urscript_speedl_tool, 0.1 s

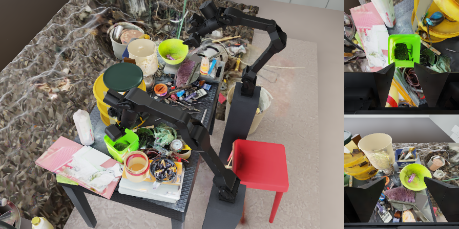R 74 870 1191, -74 63 23, 29 -1 96, 86. L -192 967 690, -26 96 12, 67 9 74, 43. Camera 1157, 0 78 63, 100 0 0

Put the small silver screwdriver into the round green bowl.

speedl(in_tool([-0.013, -0.122, 0.125, 0.29, -0.21, -0.27]), a=5) # right
rq_move(0) # right
speedl(in_tool([0.000, 0.000, 0.000, 0.00, 0.00, 0.00]), a=5) # left
rq_move(128) # left
